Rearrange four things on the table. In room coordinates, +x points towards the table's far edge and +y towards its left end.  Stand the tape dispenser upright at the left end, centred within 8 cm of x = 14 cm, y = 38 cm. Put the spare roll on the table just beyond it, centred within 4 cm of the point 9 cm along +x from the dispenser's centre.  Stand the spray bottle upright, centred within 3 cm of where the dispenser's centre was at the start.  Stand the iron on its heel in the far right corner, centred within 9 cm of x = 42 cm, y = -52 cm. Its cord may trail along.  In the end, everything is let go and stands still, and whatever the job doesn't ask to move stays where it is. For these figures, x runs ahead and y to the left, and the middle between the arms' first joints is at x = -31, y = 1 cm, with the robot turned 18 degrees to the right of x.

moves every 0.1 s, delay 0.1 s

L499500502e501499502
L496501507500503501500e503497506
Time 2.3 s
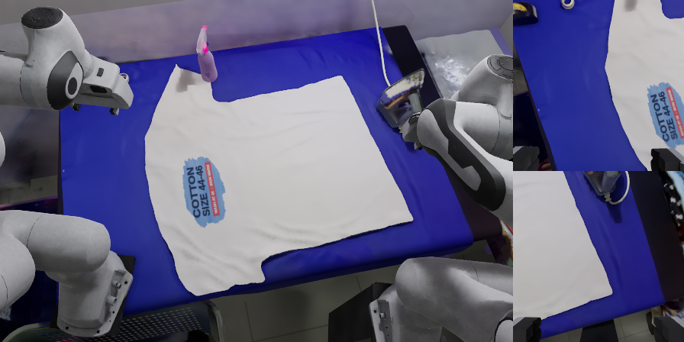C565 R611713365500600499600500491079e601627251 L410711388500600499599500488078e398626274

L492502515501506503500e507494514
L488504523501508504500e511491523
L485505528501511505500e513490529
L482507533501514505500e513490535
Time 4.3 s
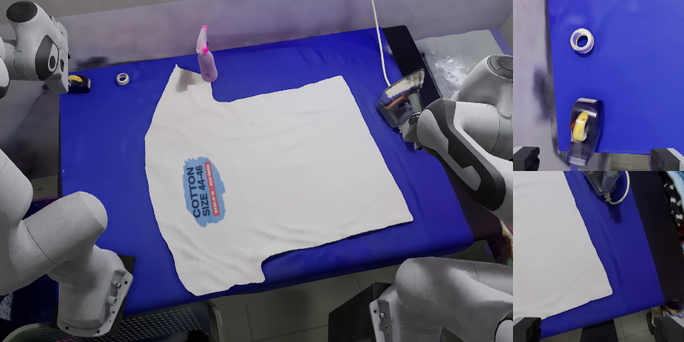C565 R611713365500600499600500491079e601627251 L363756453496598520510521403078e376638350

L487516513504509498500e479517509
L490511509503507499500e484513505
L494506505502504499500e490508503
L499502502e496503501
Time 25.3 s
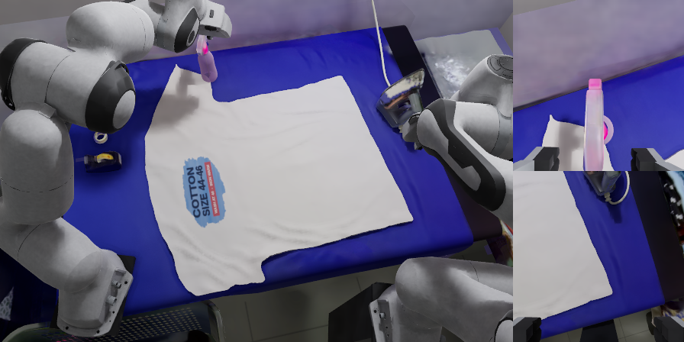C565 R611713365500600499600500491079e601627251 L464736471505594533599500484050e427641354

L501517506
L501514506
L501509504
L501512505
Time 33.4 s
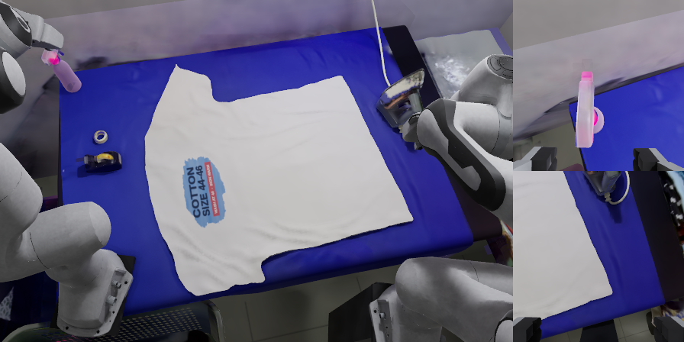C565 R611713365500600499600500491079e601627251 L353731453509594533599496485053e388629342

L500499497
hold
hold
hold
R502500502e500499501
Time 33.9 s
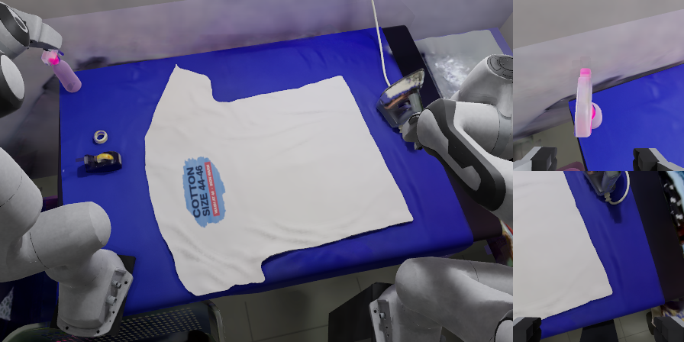C565 R611713365500600499600500491079e601627251 L353729452509594533599496485053e389628339

R507501507502501497500e499498506
R514503514503501495500e498495512
R520506521505501492500e497493520
R525507527506502491500e497491527
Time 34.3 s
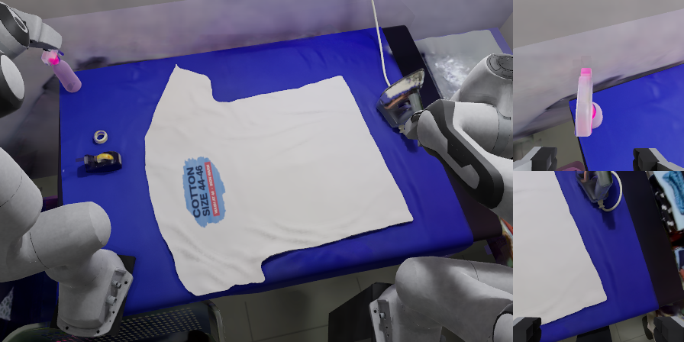C565 R615714369504600503599496490079e601626254 L353729452509594533599496485053e389628339

R528507532508501489500e498491530
R529508534508500489500e500491535
R529510538509499489500e502491539
R528512539510497490500e504493542
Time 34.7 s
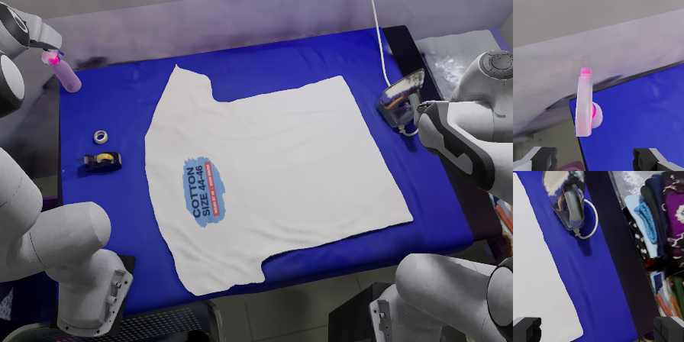C565 R626716382519597514598483488079e600622266 L353729452509594533599496485053e389628339

R524514540511495491500e506494543
R519516538512494493500e509497543
R513518537512492496500e513499544
R509520534512491499500e517502544
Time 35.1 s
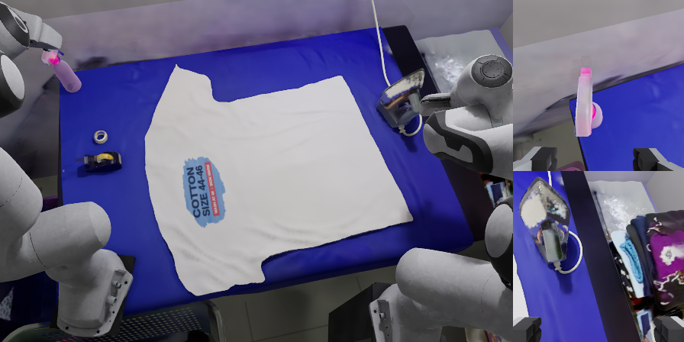C565 R635722398527591532596474493079e603621283 L353729452509594533599496485053e389628339

R503522531511490501500e519504543
R497522527511489503500e521507540
R492523521511489506500e523509537
R490521516510490509500e524510533
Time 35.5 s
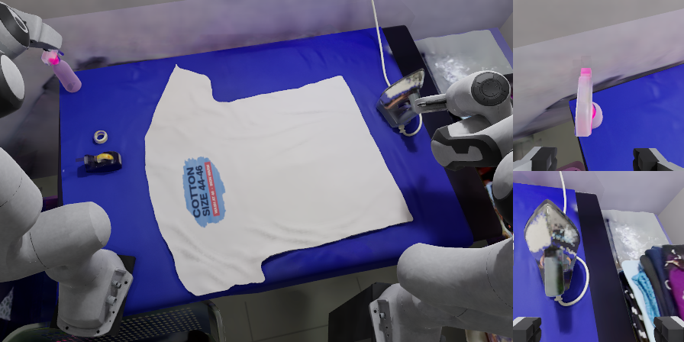C565 R635730410519585550597477503079e610622299 L353729452509594533599496485053e389628339

R488519511509490510500e524511529
R486516508508490510500e523512524
R486514503507491511500e523511520
R487511501506493510500e520511516
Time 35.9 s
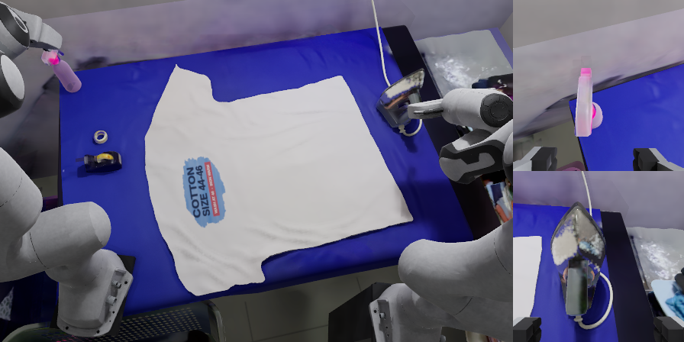C565 R630738414499579561598490515079e619627311 L353729452509594533599496485053e389628339

R489507500504494509500e516509512
R492504500503496506500e511507508
R495502500502498504500e507504505
Re503502502
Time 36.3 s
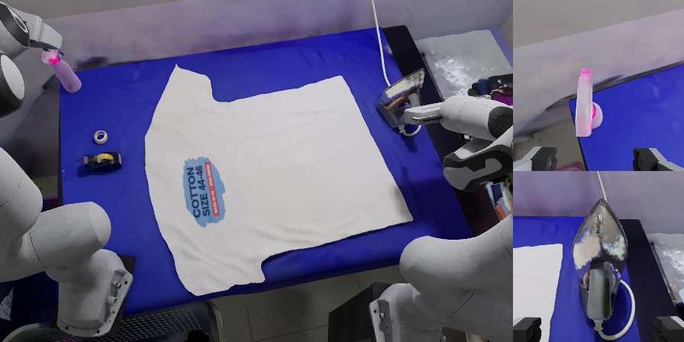C565 R626741413486575565598500522079e625630316 L353729452509594533599496485053e389628339

hold
hold
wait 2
R498505509500500500478
R497510517500501500478
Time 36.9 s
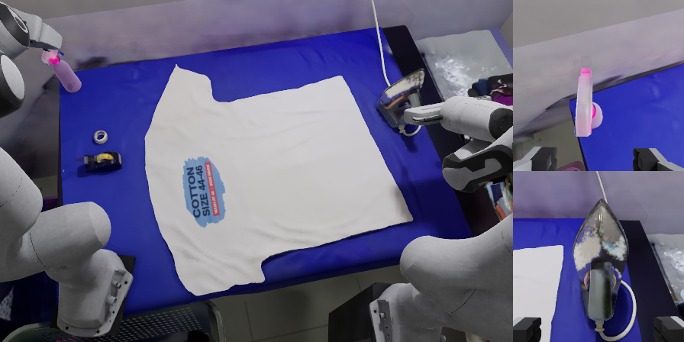C565 R625741414485574565598500522071e626631317 L353729452509594533599496485053e389628339

R496516527500501500493
R497517527500501500511
R499515524
R500510517
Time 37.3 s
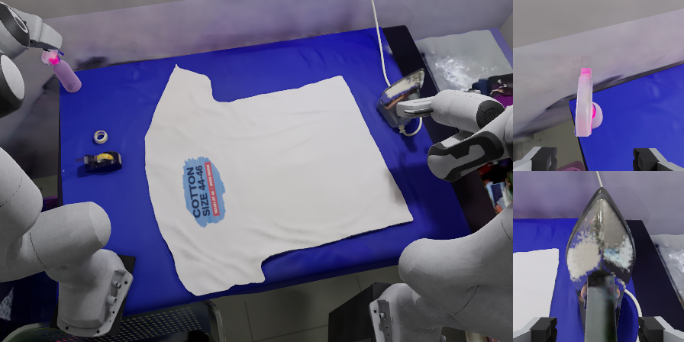C565 R623747423486574565598501521057e627635325 L353729452509594533599496485053e389628339

R499508513
R499508511
R498508510
R499506508
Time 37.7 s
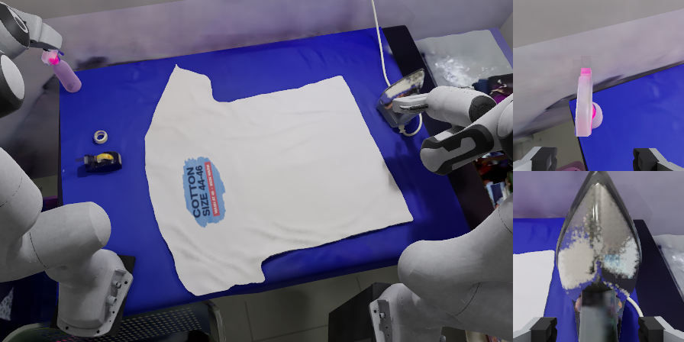C565 R623750428486574565598501521057e627639330 L353729452509594533599496485053e389628339

R501503506
R500504505
R500505506
R499505507
